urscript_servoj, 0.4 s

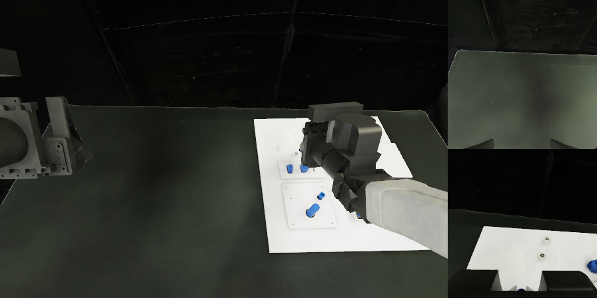R joints 5 101 49 23 0 0, 457 -209 63, 87 8 -49, 10 -100 0, 10. L joints 1 71 72 -42 1 0, 330 253 234, 75 0 -67, 1 -100 1, 73. Camera 136 -12 539, 56 1 -83, 0 -100 -2
servoj([0.0892, 1.7617, 0.8563, 0.3940, -0.0061, -0.0025]) # right
rq_move(220) # right
servoj([0.0151, 1.2405, 1.2505, -0.7409, 0.0133, -0.0035]) # left
rq_move(5) # left

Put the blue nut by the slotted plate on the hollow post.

servoj([0.1062, 1.7756, 0.8637, 0.3822, 0.0047, -0.0042]) # right
rq_move(255) # right
